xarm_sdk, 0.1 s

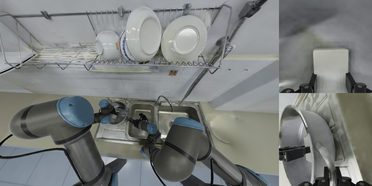R 448 219 78, 30 72 -63, -24 -58 -78, 12. L 518 409 21, 0 0 -100, 25 97 0, 47. Camera 260 62 941, 52 8 -85, 9 -100 -4
right.set_servo_cartesian([448.3, 219.2, 78.4, -128.8, -0.1, -22.6])
right.set_gripper_position(113)
left.set_servo_cartesian([518.4, 409.3, 20.7, -179.9, -0.2, 165.3])
left.set_gripper_position(460)

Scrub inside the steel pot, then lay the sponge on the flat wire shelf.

right.set_servo_cartesian([448.4, 219.1, 78.5, -128.8, -0.1, -22.7])
right.set_gripper_position(0)
left.set_servo_cartesian([519.0, 392.6, 19.7, -179.8, -0.3, 165.3])
left.set_gripper_position(257)
